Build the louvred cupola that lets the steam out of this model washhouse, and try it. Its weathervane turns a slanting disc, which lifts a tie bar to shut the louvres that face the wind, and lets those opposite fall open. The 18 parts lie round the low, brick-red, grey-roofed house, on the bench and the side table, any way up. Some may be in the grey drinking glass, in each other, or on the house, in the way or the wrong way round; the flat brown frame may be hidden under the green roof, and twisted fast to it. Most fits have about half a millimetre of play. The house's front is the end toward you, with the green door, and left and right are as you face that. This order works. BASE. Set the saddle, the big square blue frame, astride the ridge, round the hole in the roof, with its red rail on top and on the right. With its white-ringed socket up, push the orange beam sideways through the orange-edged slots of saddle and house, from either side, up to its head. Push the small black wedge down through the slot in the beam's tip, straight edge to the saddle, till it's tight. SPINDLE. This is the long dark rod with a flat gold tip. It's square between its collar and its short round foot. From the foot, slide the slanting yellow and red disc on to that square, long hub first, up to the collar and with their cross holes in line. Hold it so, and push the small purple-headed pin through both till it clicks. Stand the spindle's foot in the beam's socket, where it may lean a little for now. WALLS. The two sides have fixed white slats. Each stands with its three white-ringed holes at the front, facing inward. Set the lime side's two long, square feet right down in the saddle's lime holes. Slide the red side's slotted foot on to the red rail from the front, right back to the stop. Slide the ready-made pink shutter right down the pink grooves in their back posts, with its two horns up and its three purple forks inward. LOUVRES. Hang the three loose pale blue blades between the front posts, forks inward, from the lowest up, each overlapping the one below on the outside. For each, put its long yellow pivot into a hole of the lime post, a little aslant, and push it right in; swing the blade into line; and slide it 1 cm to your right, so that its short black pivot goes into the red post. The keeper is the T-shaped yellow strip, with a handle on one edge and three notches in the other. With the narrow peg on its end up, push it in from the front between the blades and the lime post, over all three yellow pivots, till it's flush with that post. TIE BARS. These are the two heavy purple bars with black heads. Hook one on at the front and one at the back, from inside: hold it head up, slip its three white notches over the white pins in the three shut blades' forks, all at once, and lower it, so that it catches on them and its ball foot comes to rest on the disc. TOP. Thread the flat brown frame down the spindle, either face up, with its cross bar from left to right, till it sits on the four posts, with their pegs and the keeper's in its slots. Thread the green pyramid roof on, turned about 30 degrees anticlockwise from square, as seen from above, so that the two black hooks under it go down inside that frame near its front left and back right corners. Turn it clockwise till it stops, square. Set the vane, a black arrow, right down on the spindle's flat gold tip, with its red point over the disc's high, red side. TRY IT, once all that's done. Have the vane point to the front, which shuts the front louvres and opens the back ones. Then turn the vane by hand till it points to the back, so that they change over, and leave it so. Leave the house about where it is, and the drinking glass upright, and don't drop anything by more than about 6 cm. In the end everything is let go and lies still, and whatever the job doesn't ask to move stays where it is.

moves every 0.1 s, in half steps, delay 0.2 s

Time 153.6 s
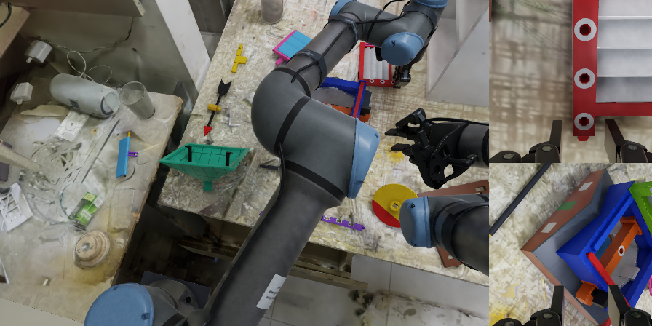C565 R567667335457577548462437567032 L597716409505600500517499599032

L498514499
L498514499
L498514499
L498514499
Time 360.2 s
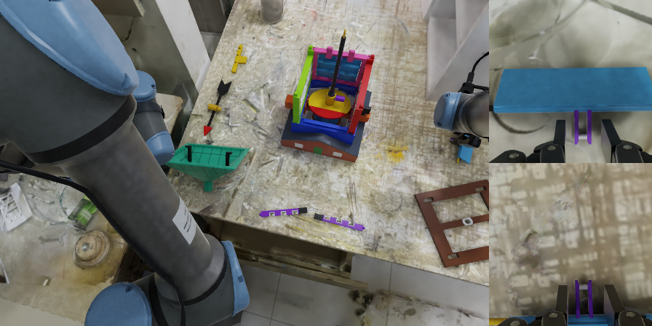C565 R628717357488599505542500591027 L398698351456590496493501600027

R497506500 L497504500
R497506500 L497504500
R497506500 L497504500
R498506499 L497504500
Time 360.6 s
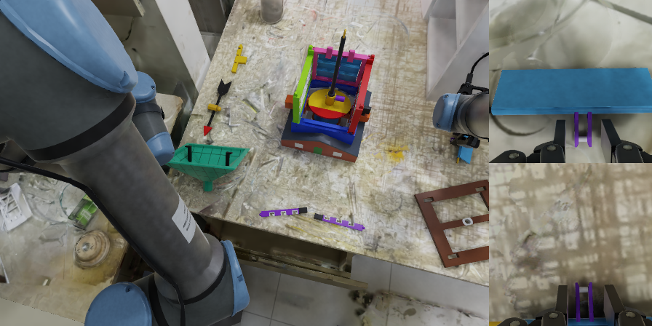C565 R628718357488599505542501591027 L398699351456590496493501600027

R498506499 L497504500
R497506500 L497504500
R498506499 L498504499
R498504499
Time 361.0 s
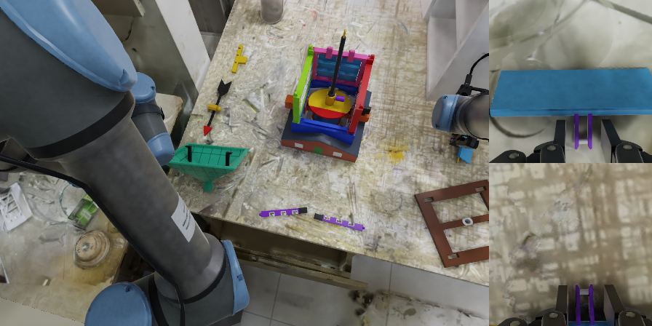C565 R628719357488599505542500591027 L398699351456590497493501600027

R498502499498500499495 L500502500501500498494
R498500499498500499495 L500502500501500498494
R498500499498500499473 L498500499501500498473
R499500502500500500478 L500500500500500500478
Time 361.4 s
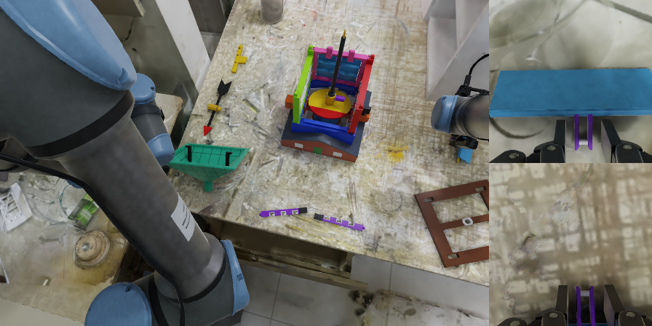C565 R628719357488599504542501591022 L398700351457590497493500600022

R499500502500500500479 L500500500500500500479
R499500502500500500488 L500498503502500501488
R500500500500500500488 L500500500500500500488
R500500500500500500488 L500500500500500500488
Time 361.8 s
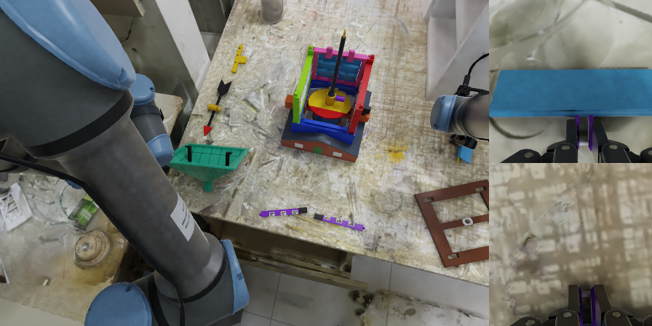C565 R628719357488599504542501591012 L398700351456590497493500600012

hold
hold
hold
R497490500 L502492501
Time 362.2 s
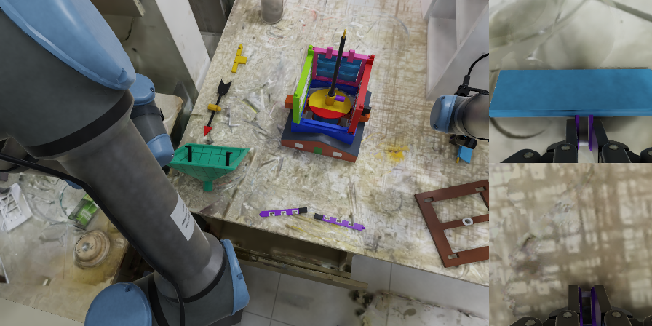C565 R628719357488599504542501591012 L398700351456590497493500600012

R494478501 L504484501
R490462503 L507474501
R488456503 L509472502
R485452503 L514468501501500498490
R485452503 L517464501501500496490
R469452506499510494490 L527460501502498491490
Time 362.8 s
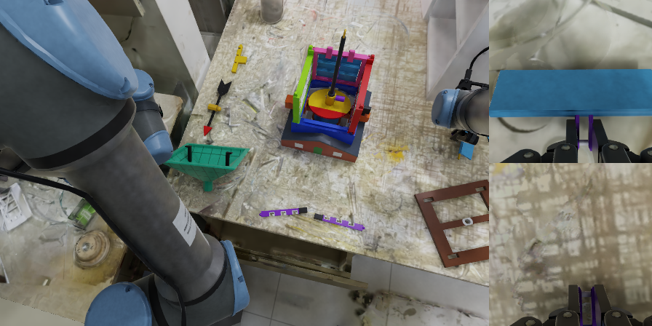C565 R626712358488599504542501591012 L399695351457590497493500600012

R454450509499520492490 L534458499501498486490
R454460509500522490490 L531466499503498487490
R468470508501516493490 L523476500502500488490
R476480504501512493490 L517484501501498493490
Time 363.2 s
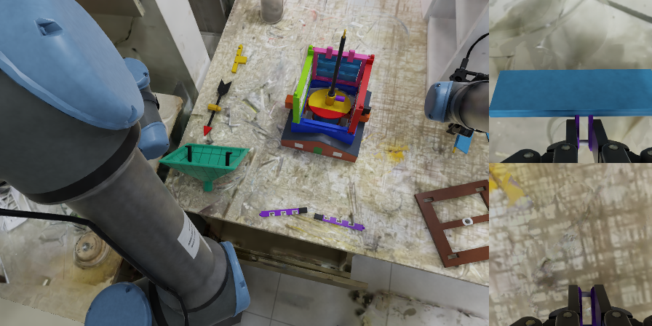C565 R619703359493600505550499586012 L405688351464593498493500600012

R475478506499512494490 L518484499502498491490
R475478503501512496490 L518482499502498491490
R476476504501512496490 L520484498502500491490
R479480504501510496490 L516488500501500493490
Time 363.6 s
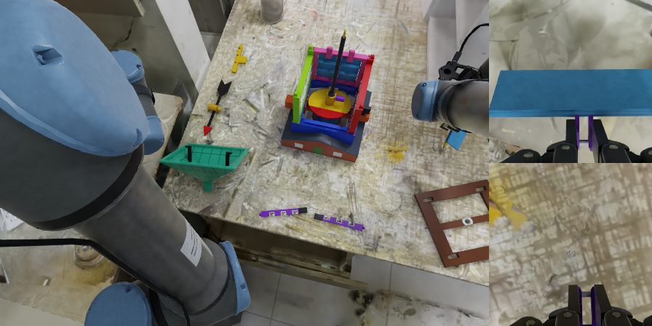C565 R614700360497600505557498582012 L408685351469595498492499600012

R479480504501510496490 L516488500501498493490
R480480502501510496490 L516488500501498493490
R479474501502510494490 L516486500502498491490
R479474501502510494490 L517486501502500491490
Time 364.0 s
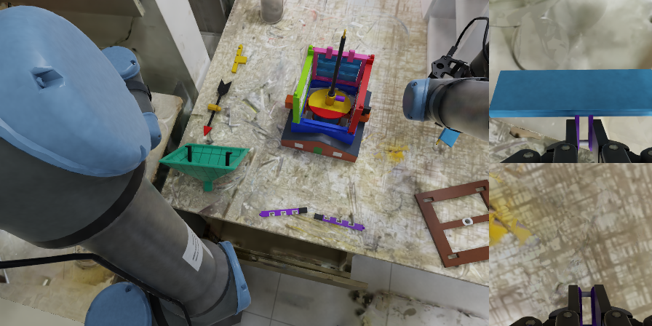C565 R610697361500600506562495578012 L411683351473596498491499600012

R478474503502510494490 L517486501500498490490
R478476503502510497490 L518486499501500493490
R478474503502510497490 L517486498502498491490
R484482500502508497490 L511490499
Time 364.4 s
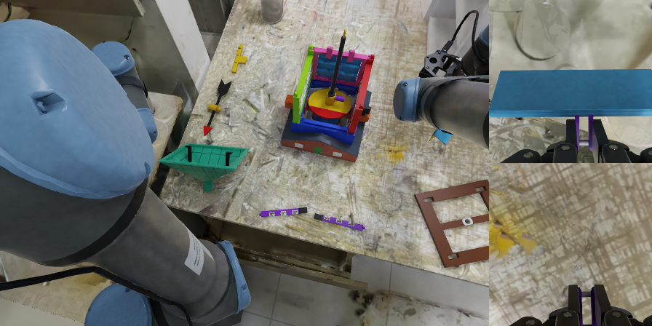C565 R606692361504600507567492574012 L414681351479598499490499600012

R486480502501508496490 L511490499501498493490
R484480500502508497490 L513490500501500493490
R479472501504510495490 L518486499501500493490
R479472501504510495490 L516488500501500493490
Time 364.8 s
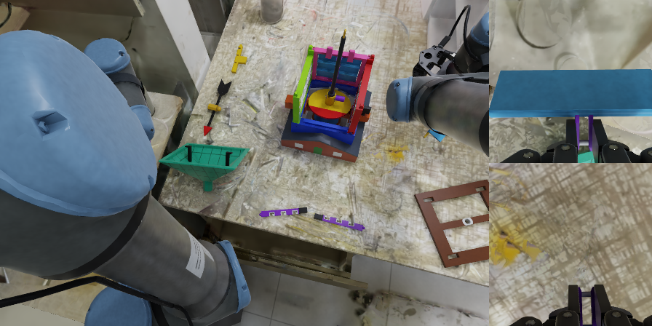C565 R603689362506599508571490570012 L417679351484599500490499599012

R480472502504512495490 L516488500501498493490
R480474502502510497490 L517488501502498491490
R480474502504510495490 L517488501502498491490
R482478501502508497490 L513488500501500493490
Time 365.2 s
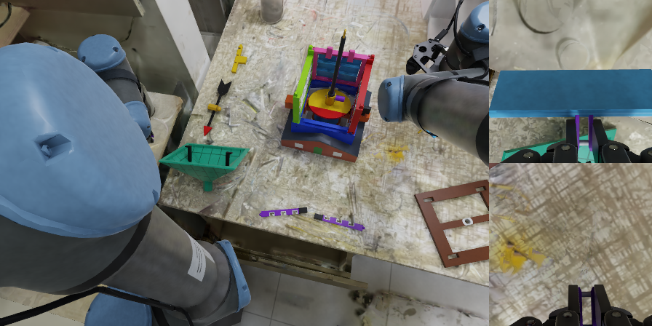C565 R599684362510599510575486565012 L420677351488599500489499599012

R482476501504510498490 L513490500501500493490
R483476499504510498490 L514488498501500493490
R482472501505510497490 L516488500502498491490
R482474501505510497490 L516488500501498493490
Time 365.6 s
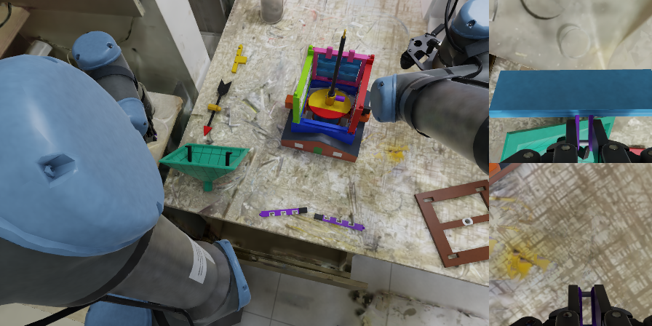C565 R596680363512599512579484560012 L423675351493600501489499599012

R480474499505510497490 L516488500501498493490
R480474499504510495490 L518488499501498493490
R480472499502510497490 L518488499502500491490
R482476501504508498490 L514490501502500494490
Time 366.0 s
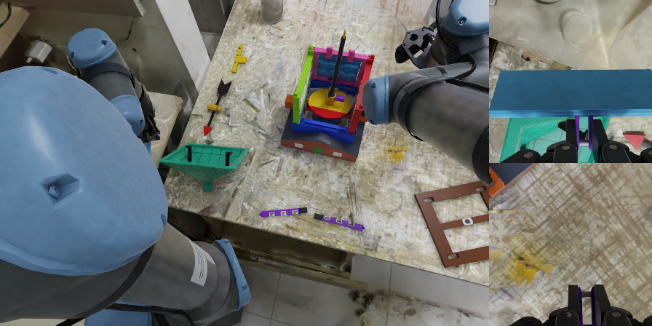C565 R592675363515598514582480554012 L426673351498600501488499599012

R483474502506508499490 L513490500501500493490
R482474501507508498490 L516490500501498493490
R482472501505510497490 L518488499502498491490
R480474499505510497490 L516488500502498491490
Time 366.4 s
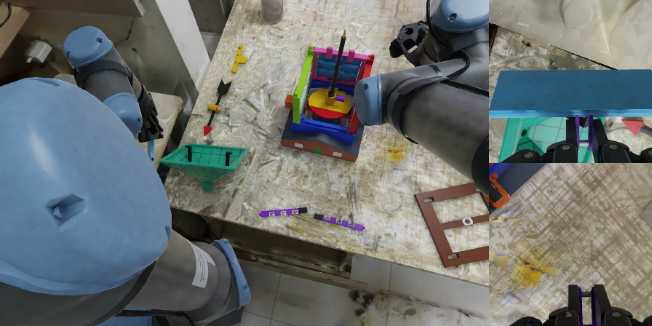C565 R589670363517597516584477549012 L429672351503600501487499599012

R480474499505510497490 L517490498502498491490
R480472499507510498490 L517490498502500491490
R481472498507510498490 L518490499502500491490
R486478499504508498490 L514492498501500493490
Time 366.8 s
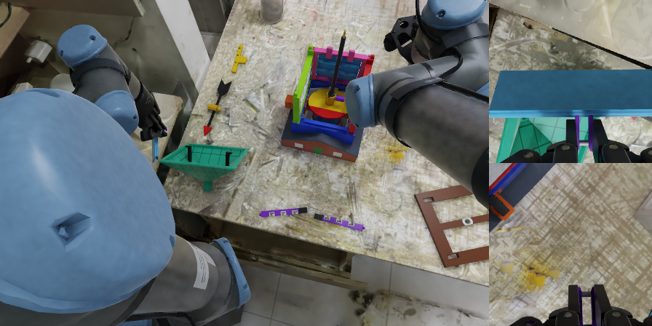C565 R585666363520596518587474542012 L432670351508600503486498599012

R483480499504508498490 L514492498501498493490
R483478499506510499490 L514490498501498493490
R479472501508510499490 L518490499500498490490
R481474498508510499490 L518488499502498491490
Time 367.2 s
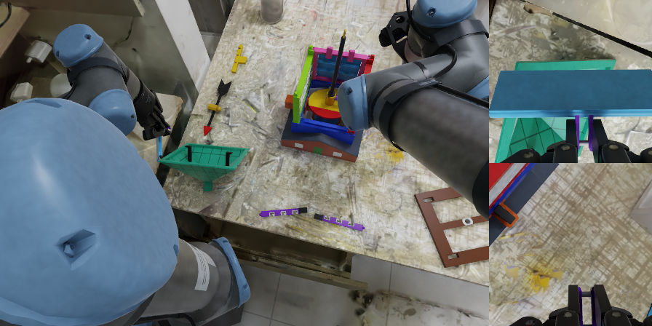C565 R582662363522595520589472536012 L435668351513599504486498599012

R478476498507510498490 L517488501502498491490
R480476497507512498490 L518488499502500491490
R480476499506510499490 L517492498499500492490
R480474499507510501490 L518490499502500491490
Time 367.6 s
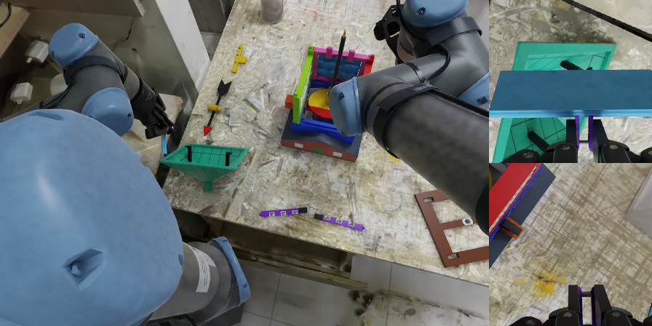C565 R578658363525594522591469529012 L439666351519598505485498599012

R478476498510510500490 L520490501502498491490
R476476498510512500490 L523488500502498488490
R476478498510512500490 L522490497500498490490
R476478498510512500490 L521488499502498488490
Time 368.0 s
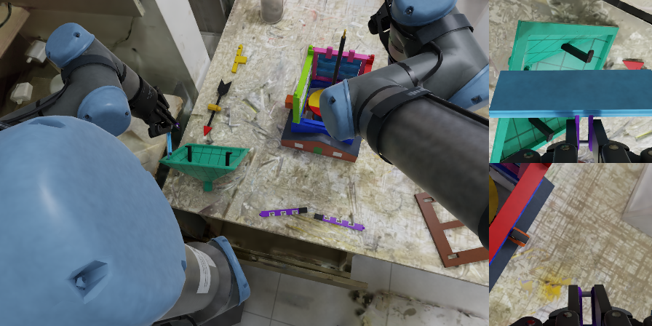C565 R574653363526593526593468521012 L442665351525597505484499599012

R478478498510510500490 L520490498502498491490
R477482497510510500490 L522490497502498488490
R475482496510512500490 L525490497502498488490
R473484496513514500490 L527488498501498486490
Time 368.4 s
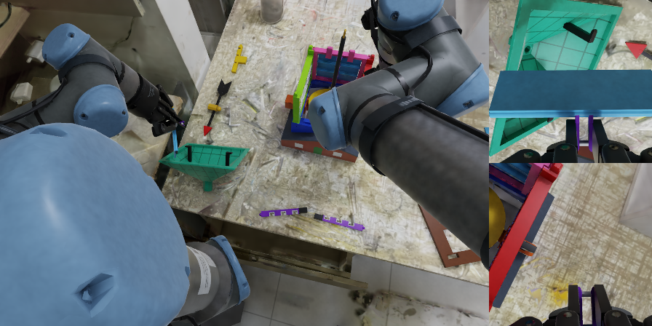C565 R570650363528591530594468512012 L446663351531595507483499599012

R473484496512514502490 L527488498500500487490
R474486497512512502490 L524490499502500488490
R474490494513512503490 L526488500502498488490
R472496493513514503490 L530488498503498487490
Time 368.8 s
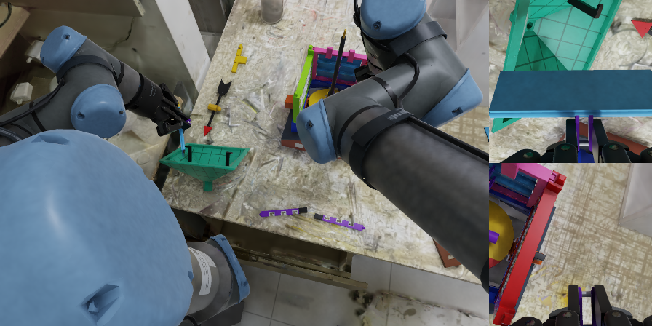C565 R565647362530589534595468502012 L451661351539592508482499598012

R469498493515516504490 L532488498502498484490
R468496495515516504490 L532490498502498484490
R480498497512510502490 L521494499500498490490
R481504495510508503490 L520494498500500490490
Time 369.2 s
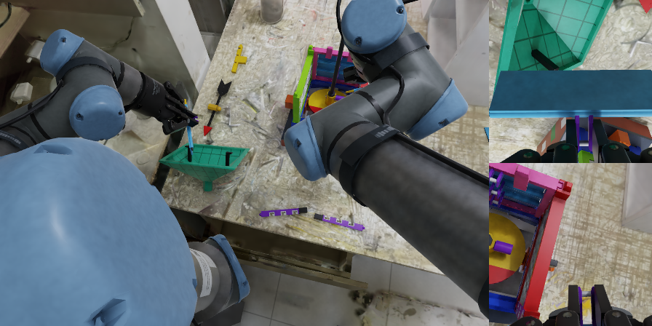C565 R559646361531587539595470490012 L456659351547588510481499598012

R479510494510508503490 L522492497500500490490
R472514493513512506490 L530490498501498486490
R474514494513512506490 L530490498501498486490
R478514495512510504490 L524494499502498488490
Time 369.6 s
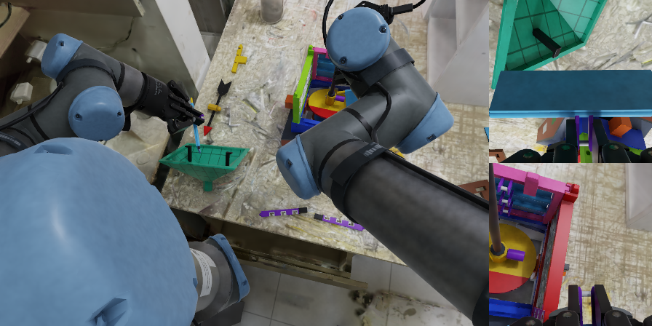C565 R555647360532584543595473482012 L460657351553584511480500598012

R481518495510508503490 L520494498502500491490
R481522495510508503490 L520496498502498491490
R481526492511510506490 L522494497502498488490
R481526492511510506490 L522494497502498488490
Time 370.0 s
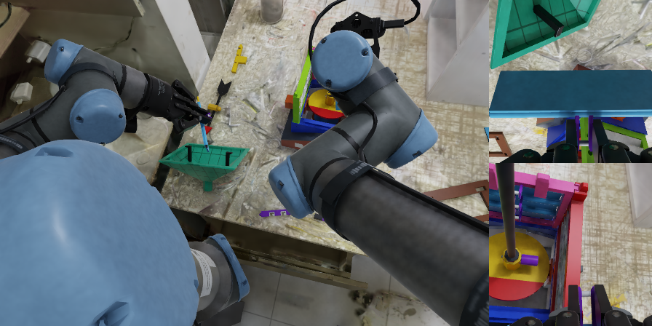C565 R551651360532582547594477475012 L465656351558580512479500598012

R482524493509510505490 L521494499500500490490
R481526495510508503490 L521494499500500490490
R488516496506504502490 L514496498501500493490
R490520497506504502490 L512496497501498493490
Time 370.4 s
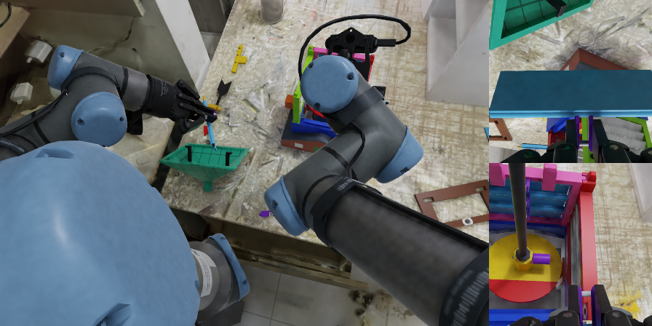C565 R547655359533580550593482467012 L469655351564576513479501598012

R491522495505504504490 L512498497501498493490
R487530494509506505490 L518496499501498493490
R487528494508506503490 L518496499501500493490
R487530494508506503490 L520498498502500491490
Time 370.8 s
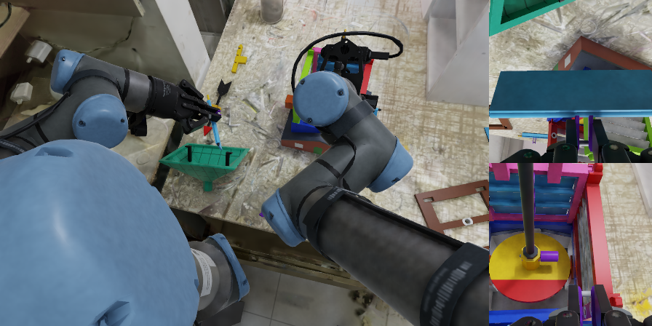C565 R545659358532579553592486464012 L471654351567573514478501597012

R488530496506506505490 L518498497500500490490
R488530496506506505490 L518498497500498490490
R490522497505504504490 L514498498499498494490
R491524495506504502490 L514498498501500493490
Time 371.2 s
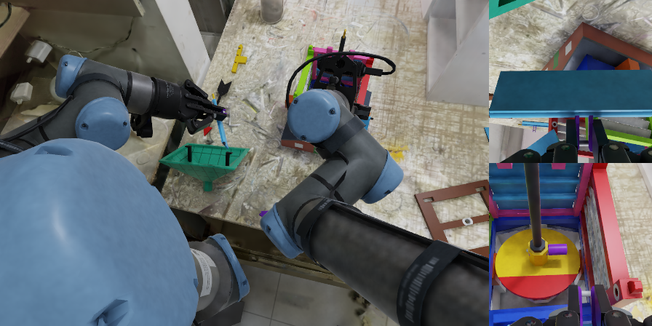C565 R543664357532577555591490460012 L474653351571569515477502597012

R492526497506504502490 L516498500501500493490
R492532497506504502490 L520498498500500490490
R492530497505504504490 L518498499500498490490
R491532495505504504490 L518498499502498491490
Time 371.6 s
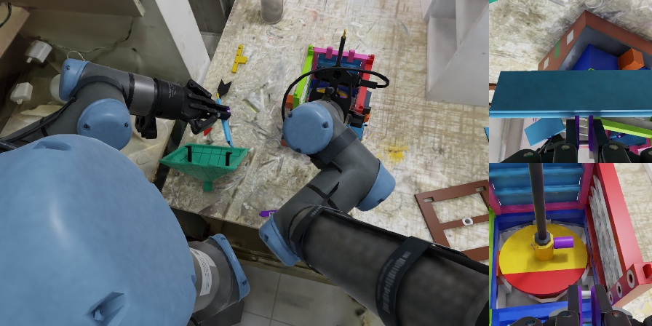C565 R541669357532575557590493457012 L477653351574566516477502597012

R491532495505504504490 L520498498502500491490
R491532495505504504490 L520498498501500493490
R495522496 L514498498499500494490
R496518502503502502490 L518498497499498492490
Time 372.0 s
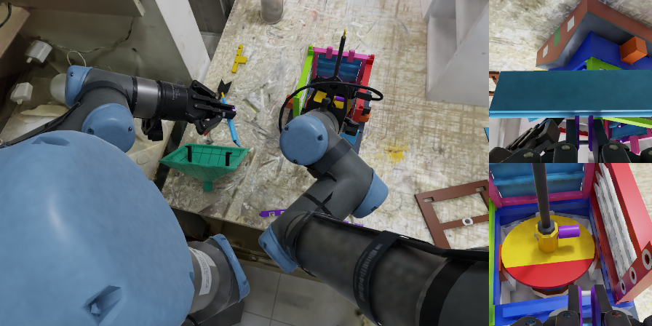C565 R539675356532575559589497455012 L480652351577561517477503597012

R498518506504502501490 L522498497502498488490
R498522506 L530498498501498486490
R499520504504502501490 L526498500502500488490
R499518504 L524500499502500488490
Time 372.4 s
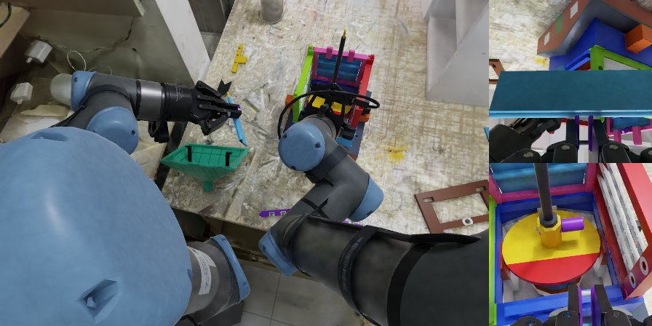C565 R538678357532573560589499454012 L484651351581556518476504597012

R501512508 L520500498500500490490
R503508510 L520500498500498490490
R504502511 L517500498501498493490
R505504509 L517500498501498493490
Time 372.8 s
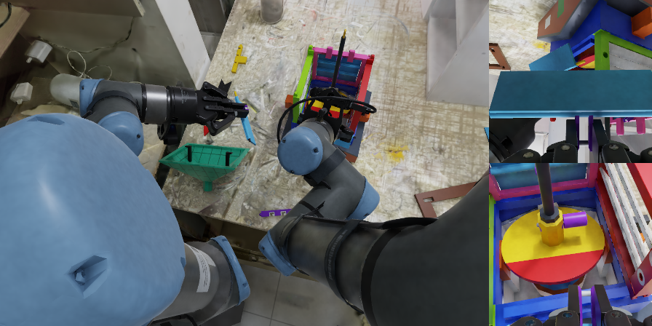C565 R538681358532573561589500453012 L488651351584551519476505597012

R504502508 L514500498501500493490
R504504508 L514500498501500493490
R502502507 L512500497
R505502507 L512500497501500496490
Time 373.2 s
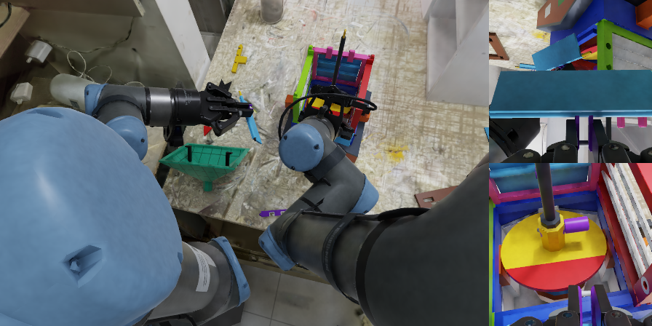C565 R539681360532573561589500453012 L490651351586547520475505597012

R503500505 L508500499
R503502505 L508502499501500496490
R502502504 L507502498
R502502504 L507502498498500496490
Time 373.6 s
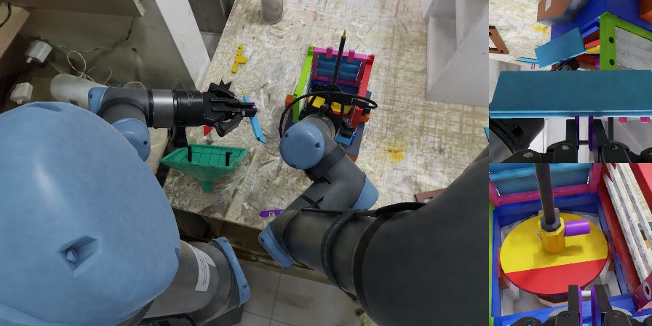C565 R539681361532573561589500453012 L492651351587545520475505597012

L507500498
R502500504 L508500499500500497490
R503500502 L507500501501500496490
R503502502 L507500498
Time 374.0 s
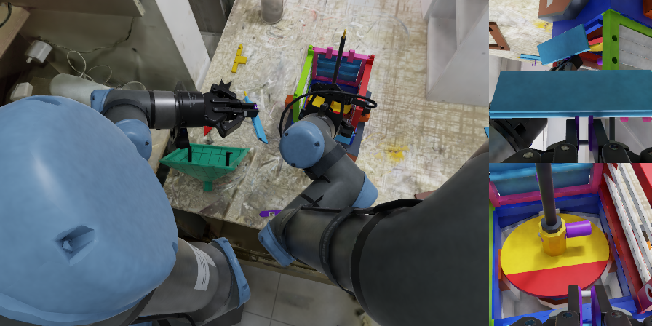C565 R539682361532573561589500453012 L493651351588543520475506597012

R503502502 L507500498
R502502504 L507500498500498497490
R502500504 L506500499
R502500504 L507502498
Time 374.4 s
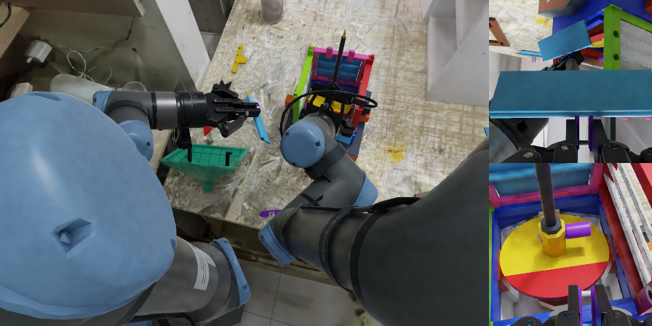C565 R540682362532573561589500453012 L494651351589542521475506597012

R503502502 L506502499500500497490
R502502504 L507502498
L504500498
hold
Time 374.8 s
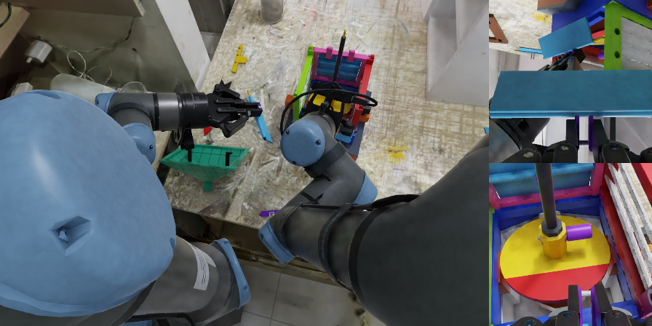C565 R540682362532573561589500453012 L495651351589540521474506596012

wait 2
R500500503
R499500504499498502490
R498500503498496503490
R498500503498494503490
R496500505
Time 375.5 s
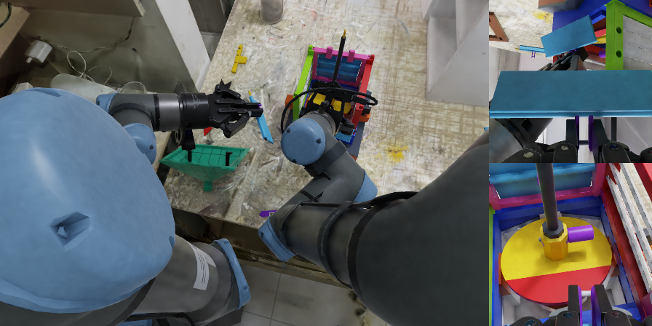C565 R540682363531574560589500454012 L495651351589540521474506596012

R498500506500496500490
R496500505500496500490
R498500503
R496500502
